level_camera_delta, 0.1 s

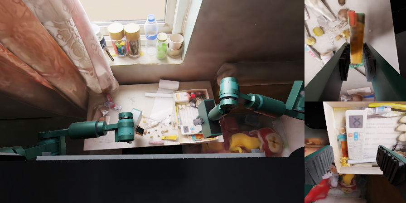R 241 728 157, 0 100 -1, -7 1 100, 65. L -97 801 143, 0 100 0, -35 0 -94, 19. Base. Head 0 68. Camera 856, 0 93 37, 100 0 0

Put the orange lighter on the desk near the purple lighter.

R500500500500500500499 L509500482500472500495 B500500500 E500500
